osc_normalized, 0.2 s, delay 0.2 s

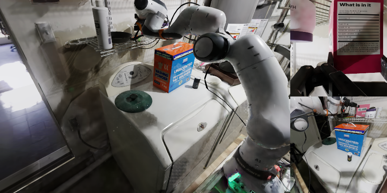R 926 -151 429, 71 -62 -33, 66 75 0, 63. Camera 6 534 562, 65 -49 -58, -59 -81 1

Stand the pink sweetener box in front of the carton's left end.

[-0.111, 0.099, 0.109, 0.000, 0.000, 0.000, 0.47]
